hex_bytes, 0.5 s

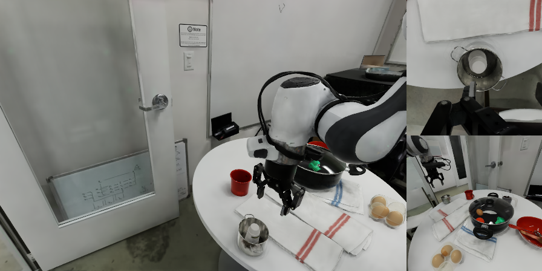R 194 423 398, 1 100 1, 59 0 -80, 69. Camera 612, 1 46 89, 100 -1 0

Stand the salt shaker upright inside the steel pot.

7FC8007FB7FF80A8012C0
